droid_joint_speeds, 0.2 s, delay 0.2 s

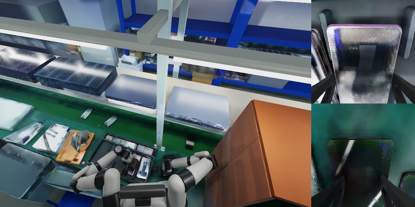R joints -61 49 -105 -119 14 50 -18, 242 -140 31, 3 2 -100, 99 12 3, 48. L joints -18 59 -39 -129 -55 -67 -78, 282 133 82, -1 -1 -100, 40 92 -1, 75. Camera -104 -43 1264, 67 -3 -74, -4 -100 0

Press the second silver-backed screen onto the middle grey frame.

[0.04, -0.04, 0.01, 0.06, 0.00, -0.02, 0.02, 0.45, -0.11, 0.05, -0.09, -0.02, 0.03, 0.06, 0.03, 0.30]
